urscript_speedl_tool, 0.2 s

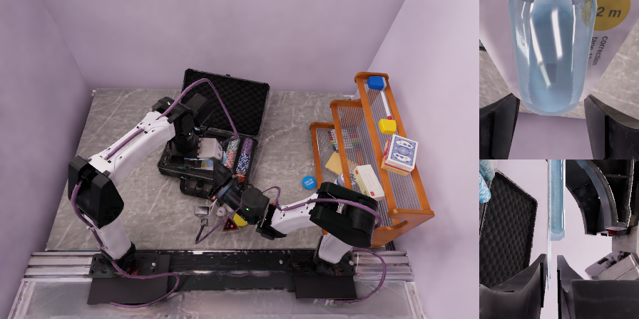R -40 754 437, -74 0 68, -14 -98 -16, 8. L -159 764 477, -1 99 15, -6 15 -99, 62. Camera 951, 4 85 52, 100 -4 0

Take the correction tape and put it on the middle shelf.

speedl(in_tool([0.000, 0.000, 0.000, 0.00, 0.00, 0.00]), a=5) # right
rq_move(255) # right
speedl(in_tool([0.000, 0.000, 0.000, 0.00, 0.00, 0.00]), a=5) # left
rq_move(0) # left
